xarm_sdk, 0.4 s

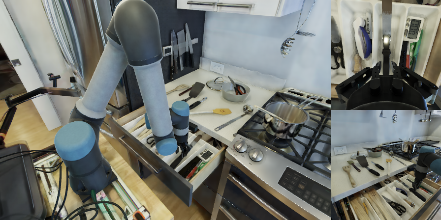R 409 -86 -87, 2 0 -100, 8 -100 0, 32. Camera -68 -505 632, 55 60 -58, 72 -69 -3
arm.set_servo_cartesian([409.0, -86.0, -86.9, -179.8, -1.2, 4.9])
arm.set_gripper_position(320)

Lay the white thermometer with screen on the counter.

arm.set_servo_cartesian([417.3, -94.1, -64.7, -179.9, -4.9, 4.9])
arm.set_gripper_position(289)
